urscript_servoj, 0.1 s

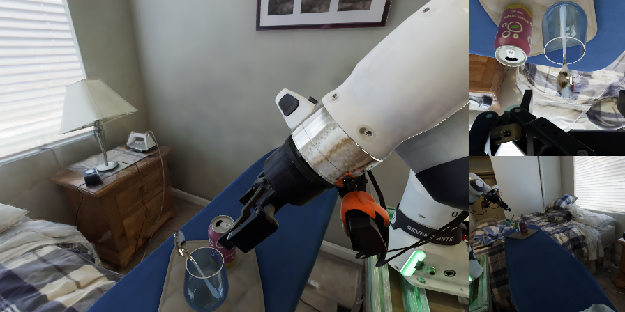R joints 3 -35 53 -157 -6 159 55, 336 347 204, 62 6 -78, -13 99 -3, 88. Camera 207 597 454, 41 -80 -43, -89 -45 -1
servoj([0.0520, -0.6154, 0.9336, -2.7319, -0.1068, 2.7710, 0.9568])
rq_move(0)

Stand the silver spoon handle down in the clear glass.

halt
